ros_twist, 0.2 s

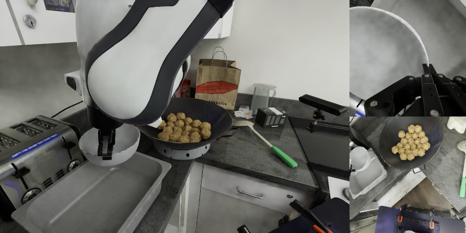R 423 364 208, 23 12 -96, -95 22 -20, 3. Camera 47 362 492, 80 -39 -46, -44 -90 1

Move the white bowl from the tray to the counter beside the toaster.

twist: {linear: {x: 0.130, y: -0.057, z: 0.021}, angular: {x: 0.03, y: 0.00, z: 0.34}}
gripper: {position: 0.000}
